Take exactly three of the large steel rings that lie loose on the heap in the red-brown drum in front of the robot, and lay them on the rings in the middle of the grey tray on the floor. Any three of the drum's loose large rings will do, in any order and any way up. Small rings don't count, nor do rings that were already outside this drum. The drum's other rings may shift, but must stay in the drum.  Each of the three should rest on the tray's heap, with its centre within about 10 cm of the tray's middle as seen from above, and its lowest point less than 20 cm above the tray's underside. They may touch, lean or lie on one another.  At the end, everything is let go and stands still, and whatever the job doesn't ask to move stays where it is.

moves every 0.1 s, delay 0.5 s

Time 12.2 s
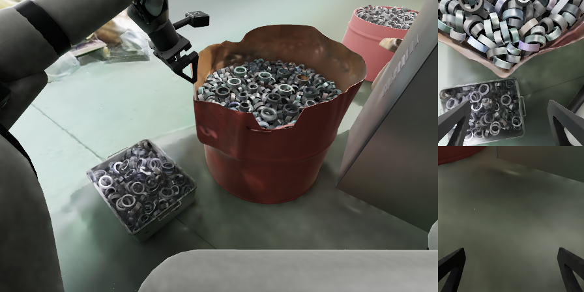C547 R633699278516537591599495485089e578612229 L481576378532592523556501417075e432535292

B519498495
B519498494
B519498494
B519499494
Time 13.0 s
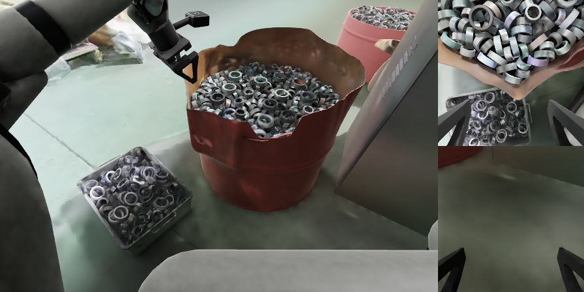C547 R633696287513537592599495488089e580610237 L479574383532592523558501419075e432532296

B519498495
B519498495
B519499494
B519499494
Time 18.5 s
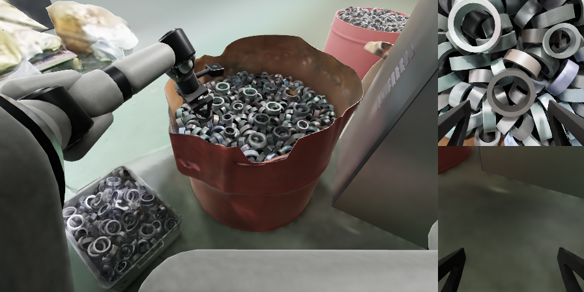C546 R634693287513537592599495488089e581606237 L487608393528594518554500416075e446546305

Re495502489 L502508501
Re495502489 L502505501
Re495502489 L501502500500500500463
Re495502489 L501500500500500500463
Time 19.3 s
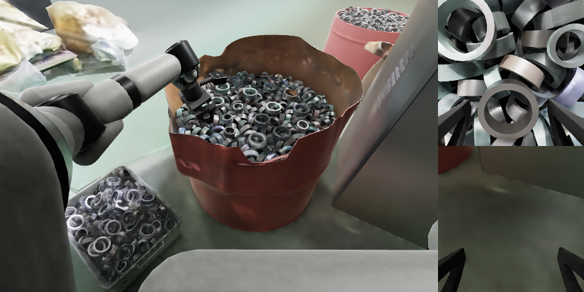C546 R634693287513537592599495488089e581606237 L489612393528594518553500415061e448548306

Re495502489
Re495502489
Re495502489
Re495502489
L499491499500499499490
L499481499500498498490
L496468498501497498490
Re495502489 L489457498503496498490
Re495502489 L482448495504494497490
Re495502489 L476446490503493496490
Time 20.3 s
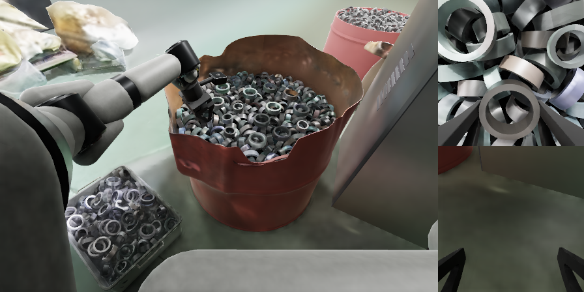C546 R634693287513537592599495488089e581606237 L489612393528594518553500415052e447547305

Re495502489 L465449487503492497490
Re495502489 L461453484503492498490
Re495502489 L462467484502493499490
Re495502489 L466479485502494499490
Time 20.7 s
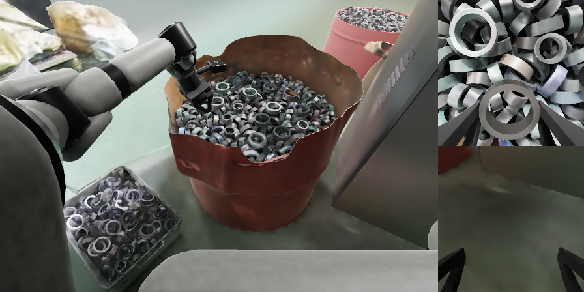C546 R634693287513537592599495488089e581606237 L486594390532592522558499419052e440542302

Re495502489 L467493484501494500490
Re495502489 L465503483499493500490
Re495502489 L466512483499493500490
Re495502489 L467515484499493501490e482500478
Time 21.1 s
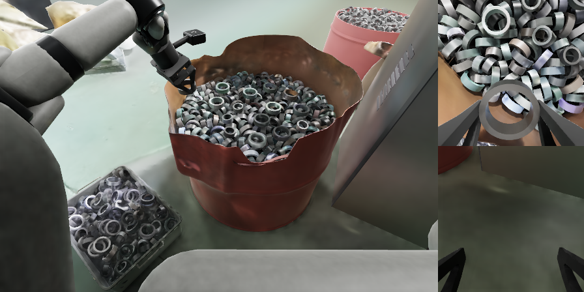C546 R634693287513537592599495488089e581606237 L475578385533590528565500424052e431538295

Re495502489 L470523483498494501490e484500479
Re495502489 L471523486499494501490
Re495502489 L475526486499494501490
Re495502489 L477527486499494501490
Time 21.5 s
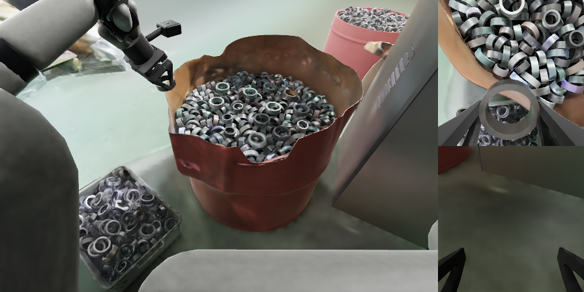C546 R634693287513537592599495488089e581606237 L461576378531590532572500431052e421537286

Re495502489 L478528486499494501490
Re495502489 L478530486499494501490
Re495502489 L480531486498494501490e492504485
Re495502489 L481531486498493500490e493503486
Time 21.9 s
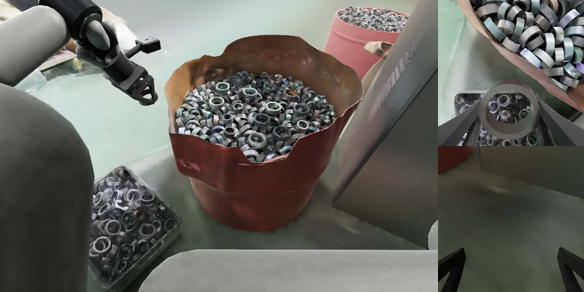C546 R634693287513537592599495488089e581606237 L451584373527591533577500436052e416539280

Re495502489 L481528487499493501490
Re495502489 L479530486499492501490
Re495502489 L484531485499492500490
Re495502489 L483531486499492501490
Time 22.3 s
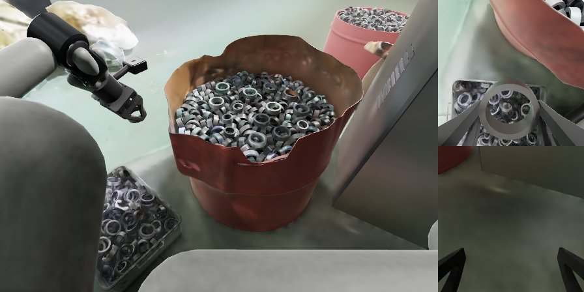C546 R634693287513537592599495488089e581606237 L442597367523591534583500444052e413544273

Re495502489 L484532486498493501490
Re495502489 L485531486498492500490
Re495502489 L485530487499491500490
Re495502489 L483532487499491501490
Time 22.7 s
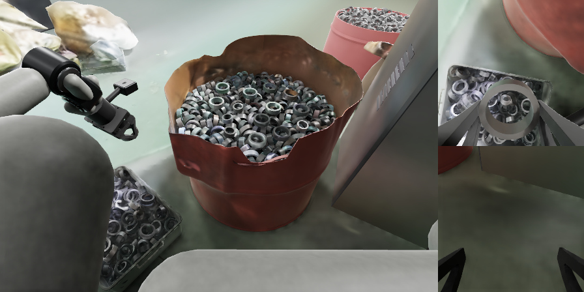C546 R634693287513537592599495488089e581606237 L435607362519592535588500453052e411546269

Re495502489 L485533487499491501490
Re495502489 L485532488499491500490
Re495502489 L486532489499491500490
Re495502489 L487533490499491500490
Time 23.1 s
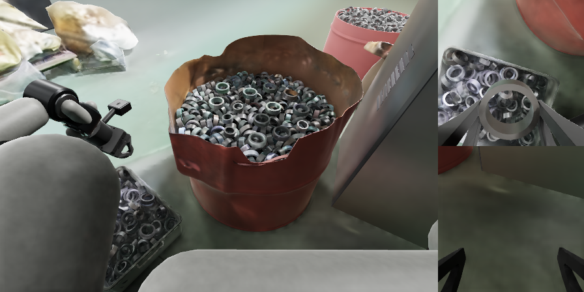C546 R634693287513537592599495488089e581606237 L430619357514592535593499463052e410551265

Re495502489 L490533491500491500490
Re495502489 L492534490500491499490
Re495502489 L493535490499491499490
Re495502489 L493535492499491500490e510530495
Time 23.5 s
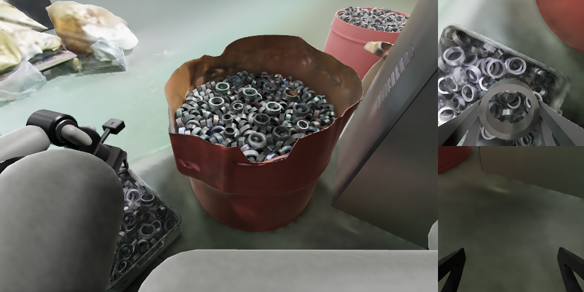C546 R634693287513537592599495488089e581606237 L423632352508593535597501475052e410556261

Re495502489 L495535494499492500490e513532496
Re495502489 L496537493499492499490
Re495502489 L495537494499492499490
Re495502489 L496535496500492500490
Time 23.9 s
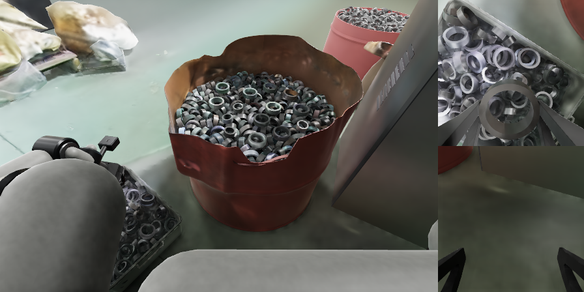C546 R634693287513537592599495488089e581606237 L418646348504594535599500488052e412564259

Re495502489 L501522498500496500490
Re495502489 L502517500500497499490
Re495502489 L499518502501496500490e513519501
Re495502489 L498519502501496500490e514520501
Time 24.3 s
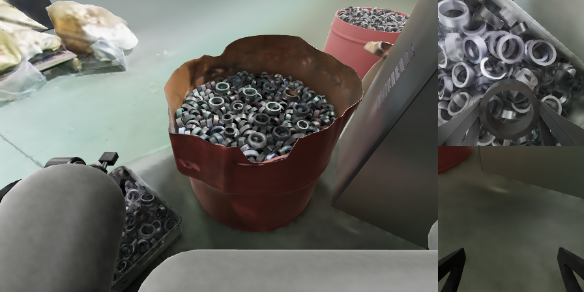C546 R634693287513537592599495488089e581606237 L415660345500594534600500499052e416573259

Re495502489 L505515500500497498490
Re495502489 L503513499
Re495502489 L500511500500498500490
Re495502489 L501508502
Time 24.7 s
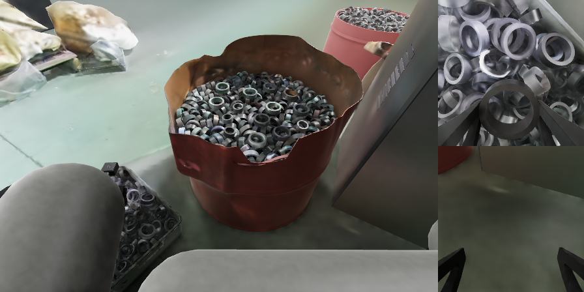C546 R634693287513537592599495488089e581606237 L414670344497594533600501506052e421580259

Re495502489 L502506504
Re495502489 L501507503501499499490e508510501
Re495502489 L501507503e509511501
Re495502489 L503508502500498498490
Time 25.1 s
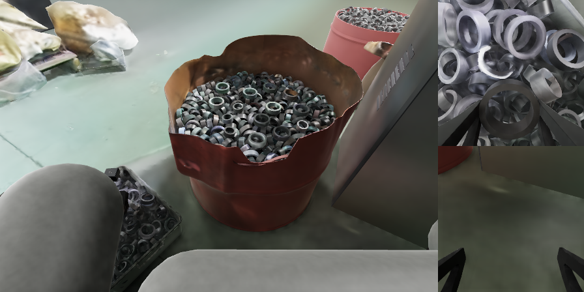C546 R634693287513537592599495488089e581606237 L414675343496595532600501510052e424584259

Re495502489 L502507499
Re495502489 L501502500
Re495502489 L500499502
Re495502489 L500499502
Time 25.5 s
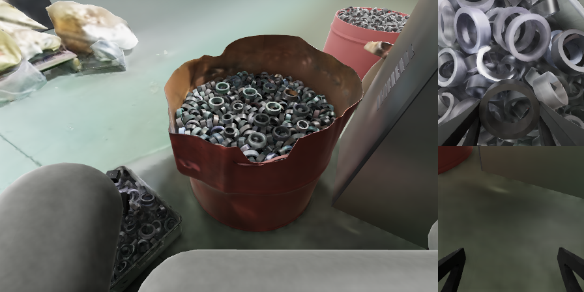C546 R634693287513537592599495488089e581606237 L415677344496594534599500510052e426586260

Re495502489 L500499502
Re495502489 L500499502
Re495502489 L500499502
Re495502489
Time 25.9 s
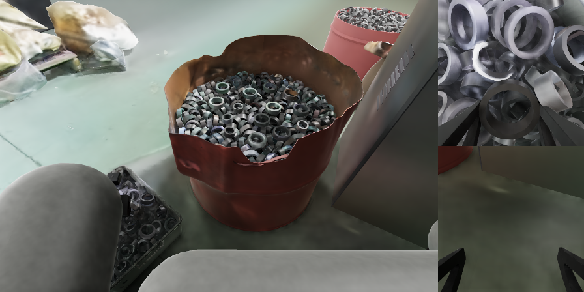C546 R634693287513537592599495488089e581606237 L415679343497595532599500512052e427588260

Re495502489
Re495502489
Re495502489
L500504500
L500506500
L501508500
Re495502489 L502508500
Re495502489 L501508502
Re495502489 L503509501
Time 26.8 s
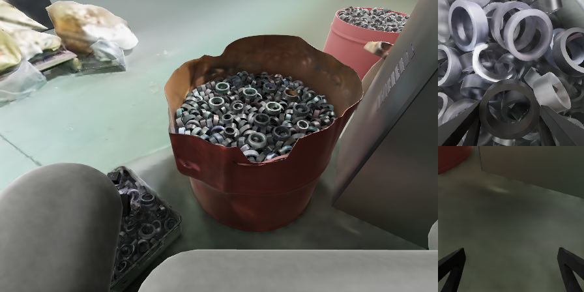C546 R634693287513537592599495488089e581606237 L415679344497595532599499512052e428588261

Re495502489 L503508501e507507501
L500500500
L500500500500500500490
L500502498
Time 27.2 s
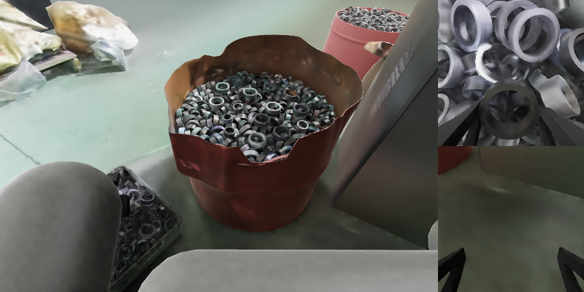C546 R634693287513537592599495488089e581606237 L414681344496595532599500513052e429589262

L500503498
L501503498
L501503498500500500514
L501503497500500500514
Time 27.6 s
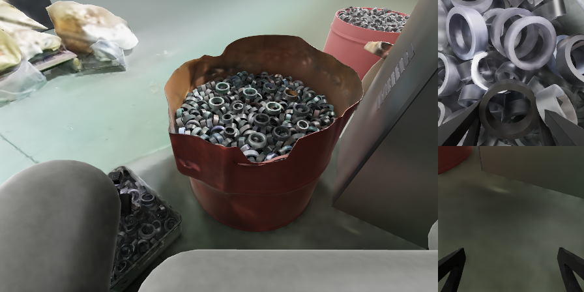C546 R634693287513537592599495488089e581606237 L414682346496594534599500512052e430590263

L501503497499500500511
Re497502493 L500502498
Re497502493
Re497502493
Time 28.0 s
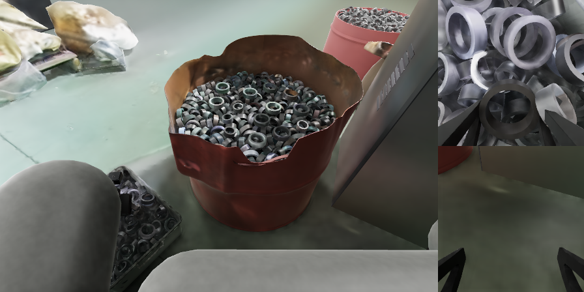C546 R634693287513537592599495488089e581606237 L414681346496594534599500512053e430590262

Re497502493
Re495502490 L501491500500502500500
Re495502489 L501481500499505500500
Re495502489 L501469501498508500500
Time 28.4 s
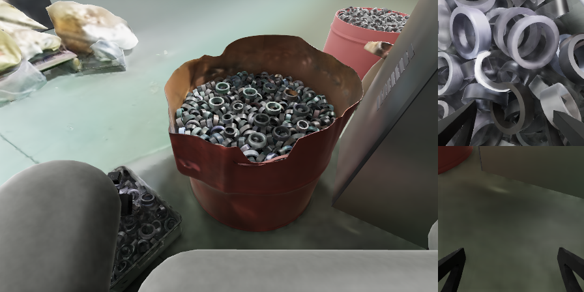C546 R634693287513537592599495488089e581606237 L413681345496594533599501512064e429589262

Re495502489 L500462500498509501500
Re495502489 L505451504498511500511
Re495502489 L508446503497514500511
Re495502489 L511443506498515501506e481474501
Re495502489 L511441510498515501500e484472506
Re495502489 L516443512498515501500
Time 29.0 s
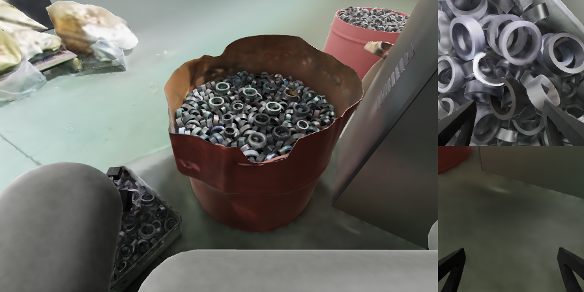C546 R634693287513537592599495488089e581606237 L416667346500595532600500500066e423583260

Re495502489 L517443512499515501500
Re495502489 L522444512499516501500
Re495502489 L523446510499516501500
Re495502489 L524444512500515501500
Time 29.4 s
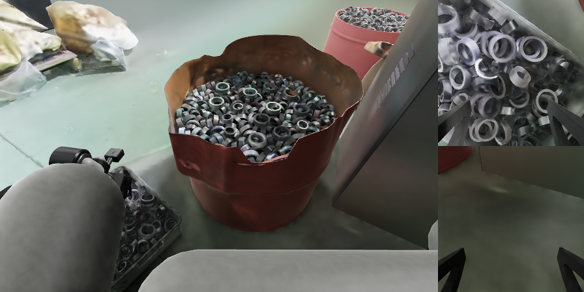C546 R634693287513537592599495488089e581606237 L421648348506596528598499481074e417573260

Re495502489 L522443513501515501500e497455516
Re495502489 L526444513501515500500e500456515
Re495502489 L526443514503515501500
Re495502489 L531443514504515500500
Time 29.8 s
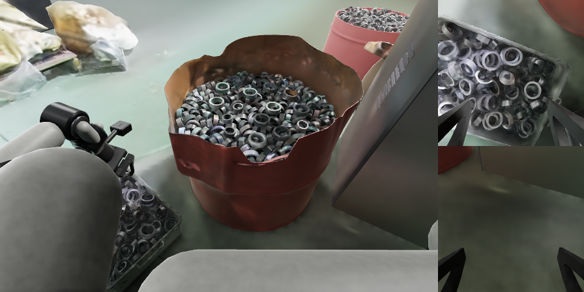C546 R634693287513537592599495488089e581606237 L432623353512596524591499458074e412557266

Re495502489 L534448510503514499500
Re495502489 L537452509503514498500
Re495502489 L543453508503515498500e510473513
Re495502489 L548459506503515497500e512477514
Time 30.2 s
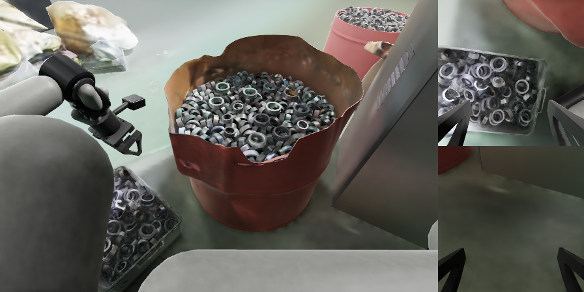C546 R634693287513537592599495488089e581606237 L443602357517596522579500439074e412542272

Re495502489 L551460508504515496500
Re495502489 L544471506504513497500
Re495502489 L539482502503510497500
Re495502489 L536490501502509498500
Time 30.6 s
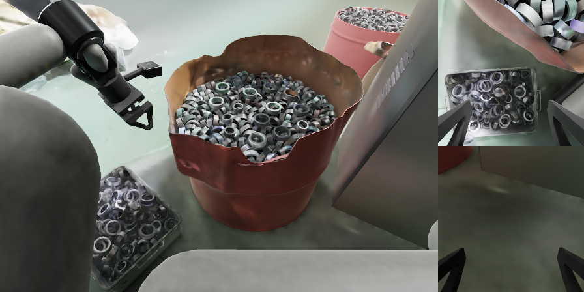C546 R634693287513537592599495488089e581606237 L456586359522596520567499426074e415533276

Re495502489 L539494498500509498500
Re495502489 L539496499501509498500
Re495502489 L537498500502508498500e513498514
Re495502489 L536506499500507498500e513501514
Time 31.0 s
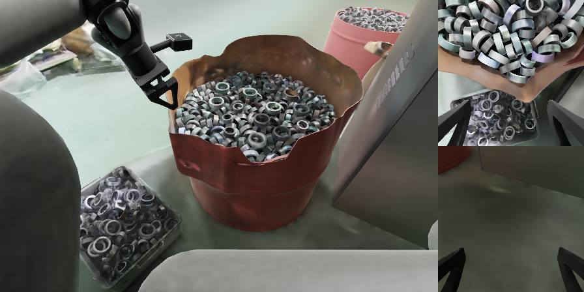C546 R634693287513537592599495488089e581606237 L475573362530593520553501415074e420528282

Re495502489 L537506501501507498500
Re495502489 L536510501502507498500
Re495502489 L534516501502507498500
Re495502489 L531520502501506498500
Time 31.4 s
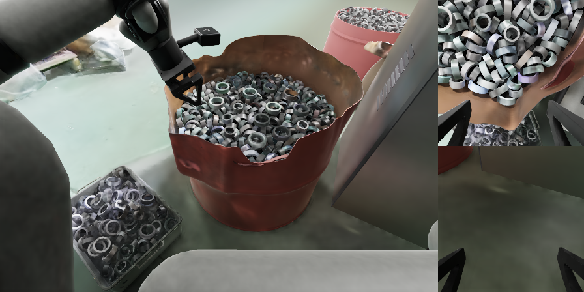C546 R634693287513537592599495488089e581606237 L490573360535592516542500409074e424529288

Re495502489 L530525501500505498500
Re495502489 L528526502501505498500
Re495502489 L526527502500505499500e514513510
Re495502489 L522528502500504499500e513513509
